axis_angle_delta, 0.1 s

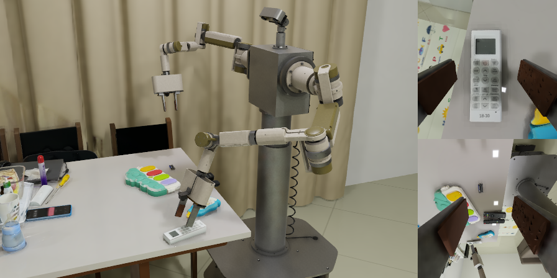R 414 -345 276, -1 32 -95, -100 0 1, 50. L 563 373 71, 41 9 -91, 21 -98 0, 73. Camera 944 1679 871, -32 -88 -34, -94 34 0

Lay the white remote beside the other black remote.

right position: 0.0 0.3 0.0; rotation: 0.93 0.34 0.10 0.1; gripper: 5.0
left position: 0.2 0.1 -3.4; rotation: 0.68 0.73 -0.03 0.4; gripper: 7.3
